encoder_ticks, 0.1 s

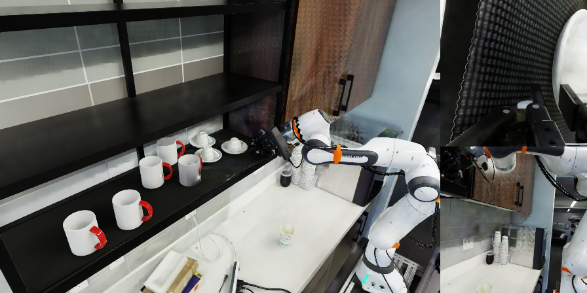R joints -2 -23 24 -111 11 146 93, 563 289 677, 75 32 -58, 58 12 81, 21. Camera -101 1219 1307, 59 -65 -48, -73 -68 0
2029,1791,2324,780,2177,3707,3109,21

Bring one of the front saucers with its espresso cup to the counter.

2031,1848,2335,824,2169,3725,3091,20
